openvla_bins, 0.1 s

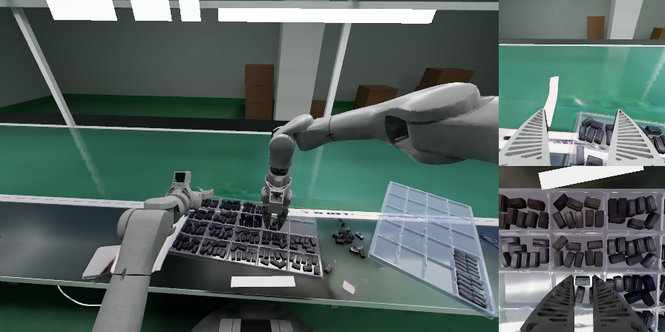R 88 219 740, -1 85 53, -98 -10 14, 32. L -213 102 807, -1 -4 100, 100 2 1, 119. Base. Camera 600, 1 -85 -53

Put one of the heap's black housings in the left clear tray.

130 124 124 127 133 131 84 128 128 128 128 128 128 253 128 128 128
